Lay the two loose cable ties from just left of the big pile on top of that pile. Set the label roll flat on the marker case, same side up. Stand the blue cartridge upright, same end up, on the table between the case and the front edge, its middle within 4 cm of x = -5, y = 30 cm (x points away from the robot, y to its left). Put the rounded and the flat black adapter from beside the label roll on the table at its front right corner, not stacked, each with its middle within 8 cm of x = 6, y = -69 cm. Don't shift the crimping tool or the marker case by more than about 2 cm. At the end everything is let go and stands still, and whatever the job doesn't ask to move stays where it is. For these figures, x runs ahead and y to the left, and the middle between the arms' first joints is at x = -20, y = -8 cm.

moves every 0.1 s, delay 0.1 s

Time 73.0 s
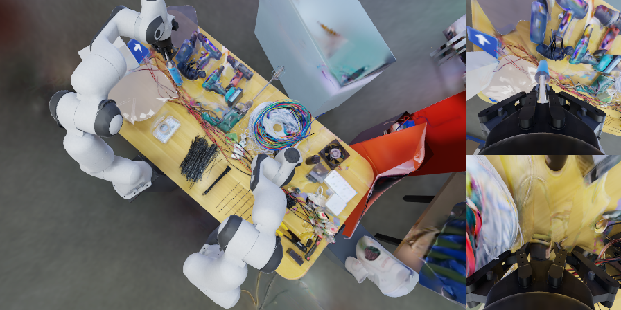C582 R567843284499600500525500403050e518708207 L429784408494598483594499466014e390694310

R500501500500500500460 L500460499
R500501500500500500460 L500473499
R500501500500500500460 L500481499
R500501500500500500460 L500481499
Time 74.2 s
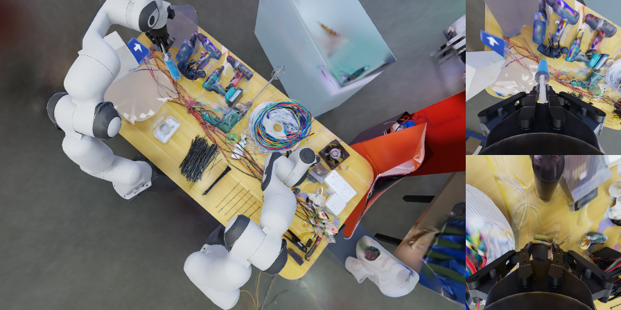C582 R583838283500600500525500403043e523710205 L429767408494598483594500466014e389693308

R506477501
R502485500
R501488500
R500488501
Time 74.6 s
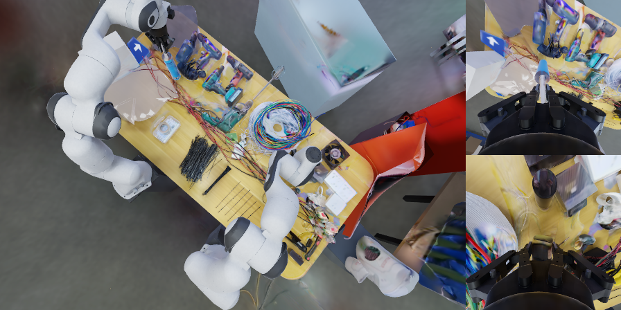C582 R586832283500600499526500403043e522708204 L429767408494598483594499466014e389693308

R500485501
R499486500
R499490500
R499490501
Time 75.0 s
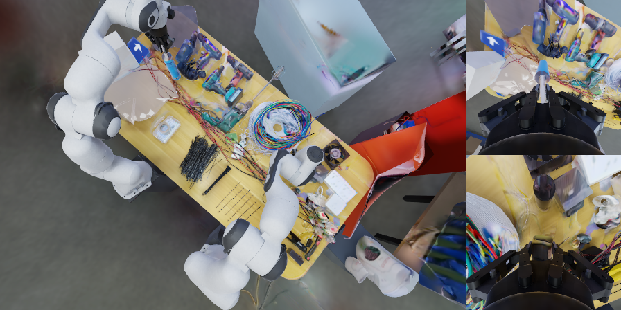C582 R586828283500600499525499403043e521707203 L429767408494598483594499466014e389693308

R499489501
R499489501
R499493500
R499495500
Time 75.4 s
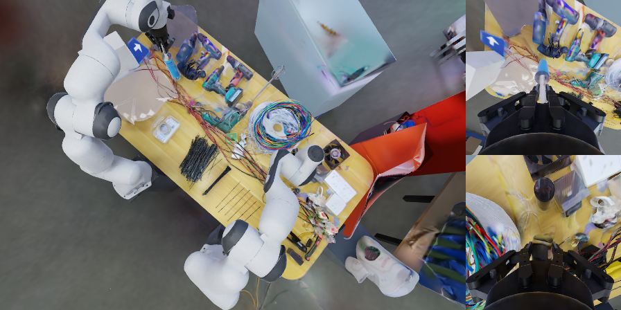C582 R586826283500600499525499403043e521706202 L429767408494598483594499466014e389693308

R499496501
R499496501
R499496501
R500496501
R500497500
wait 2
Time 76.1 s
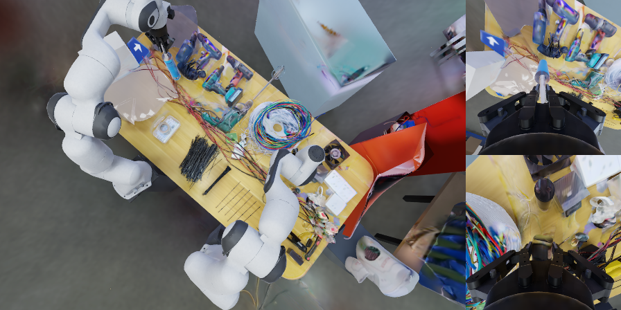C582 R586825283500600500525500403043e520706201 L429767408494598483594499466014e389693307

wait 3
R500495489500502500490 L496497490
R499490478500505500490 L492493479
R500488470500506500490 L490492472
R499491472500506499490 L490494473
